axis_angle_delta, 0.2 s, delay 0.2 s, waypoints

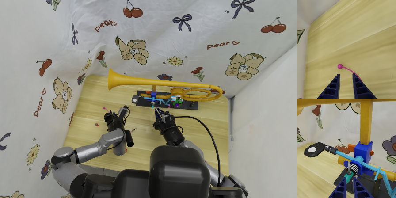R 452 28 206, 85 50 -18, 50 -86 -5, 11. L 459 292 87, 79 28 -55, -15 -78 -61, 20. Camera 20 56 1292, 41 2 -91, 7 -100 1

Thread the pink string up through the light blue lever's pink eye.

right position: 0.0 0.0 0.1; rotation: 0.89 0.44 0.11 0.1; gripper: 1.1
left position: -1.0 -0.1 -3.0; rotation: 0.11 0.99 0.05 19.9; gripper: 1.9
